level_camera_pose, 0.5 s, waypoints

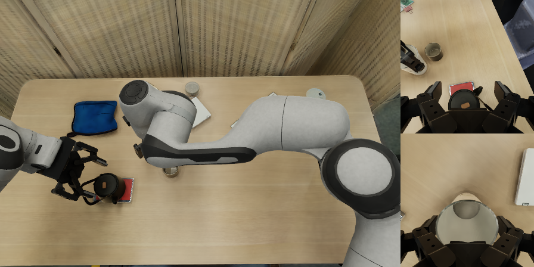R -146 812 330, 2 100 0, 78 -2 63, 85. L -286 690 188, 56 82 -13, -21 0 -98, 78. Camera 880, -1 91 42, 100 1 0
R463703332502600500578498563085 L428672297556582487479500402078

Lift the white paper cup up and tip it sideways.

R462703333500600499579500561085
